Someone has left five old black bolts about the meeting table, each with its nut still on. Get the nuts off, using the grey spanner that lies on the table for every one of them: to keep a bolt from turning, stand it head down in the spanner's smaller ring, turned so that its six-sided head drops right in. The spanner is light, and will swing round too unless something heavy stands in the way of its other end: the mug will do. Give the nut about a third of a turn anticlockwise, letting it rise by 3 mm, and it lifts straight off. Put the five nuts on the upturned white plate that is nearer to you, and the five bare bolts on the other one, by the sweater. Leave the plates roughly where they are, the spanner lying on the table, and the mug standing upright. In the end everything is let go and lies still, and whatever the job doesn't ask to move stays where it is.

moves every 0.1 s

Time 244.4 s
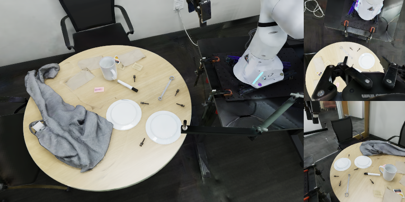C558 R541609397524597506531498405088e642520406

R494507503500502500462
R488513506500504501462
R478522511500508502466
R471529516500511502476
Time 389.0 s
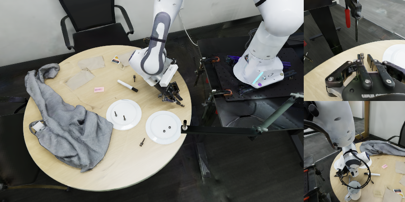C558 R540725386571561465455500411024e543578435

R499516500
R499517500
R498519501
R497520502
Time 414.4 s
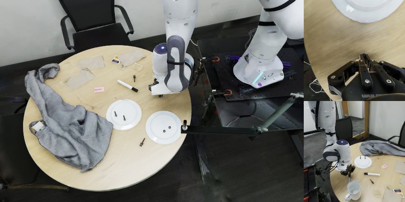C558 R513730399501600500400501490012e541562397

hold
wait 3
R500500500500484500490
R500500500500468500490
R501500501500452500490
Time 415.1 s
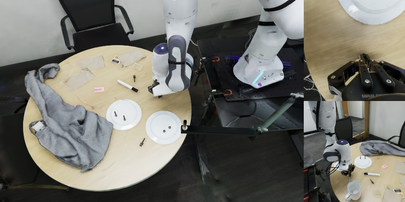C558 R512730398500600499404500471012e541562397

R503500504501442500490
R505499505501437500490
R507499505501435499490
R507499505501434499490
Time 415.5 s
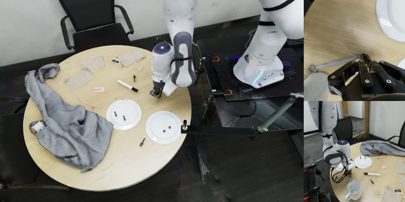C558 R511730398499600499440498420012e541562400

R508499505502433499490
R507498505502433499490
R505498505502433500490
R505498505502433499490
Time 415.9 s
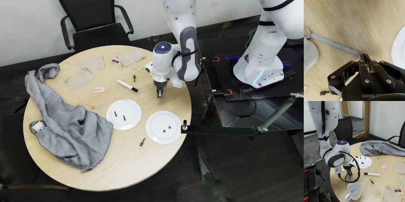C558 R512730398499600499506499400012e541563402

R505499504502433499490
R505499505502435499490
R504499505502437499490
R502499506502444499490
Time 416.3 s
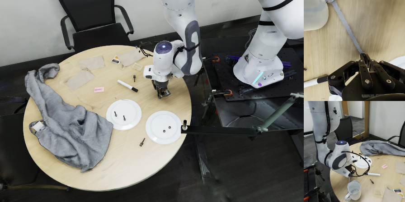C558 R513729397499600497567499426012e541563404

R501499507503450499490
R500499507503460499490e501498502
R500499507504467499490
R501497506504479499490
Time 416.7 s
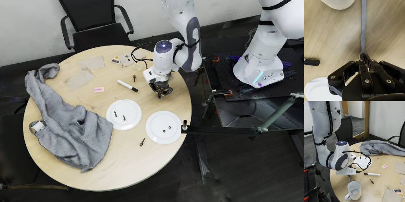C558 R512729398499600497591500459012e541563407

R502496505504489498490
R503493505504495498490
R503490505503498498490
R504486505503499498490
